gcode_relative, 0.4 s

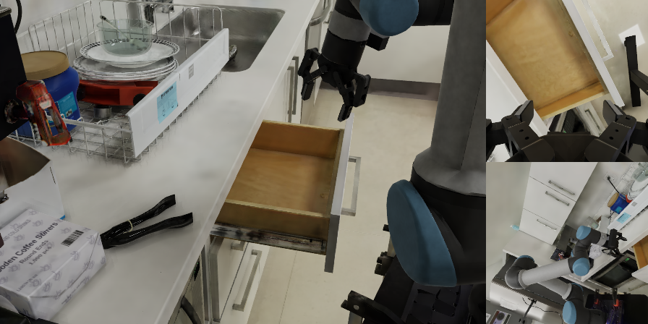R 414 -284 124, 19 5 -98, -95 24 -17, 85. Camera 111 563 556, 42 -73 -54, -87 -50 0

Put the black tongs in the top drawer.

G91 G1 X24.5 Y53.8 Z43.0 A-1.6 B7.8 C-8.7 S85.0
